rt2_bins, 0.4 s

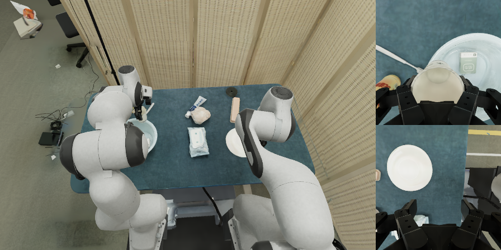R 324 -252 305, 0 0 -100, -100 -9 0, 70. L 532 321 192, -2 1 -100, -100 -9 2, 64. Camera -106 40 1141, 51 1 -86, 2 -100 0

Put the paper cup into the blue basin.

0 128 128 128 128 128 128 46 93 158 132 128 128 128 63
